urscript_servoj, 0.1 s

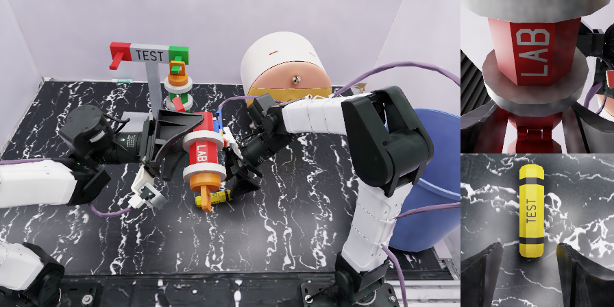R joints 27 102 64 -39 -49 -73, 259 -57 60, -21 74 -64, 96 27 0, 49. L joints -35 69 27 56 59 97, 199 15 293, -8 -99 13, 33 -15 -93, 46. Camera -254 -10 708, 69 -6 -72, -2 -100 6
servoj([0.4764, 1.7802, 1.1118, -0.6837, -0.8598, -1.2699]) # right
rq_move(113) # right
servoj([-0.6089, 1.2118, 0.4660, 0.9790, 1.0309, 1.7015]) # left
rq_move(121) # left

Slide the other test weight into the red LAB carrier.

servoj([0.4817, 1.8188, 1.0633, -0.5868, -0.8617, -1.2605]) # right
rq_move(110) # right
rq_move(255) # left
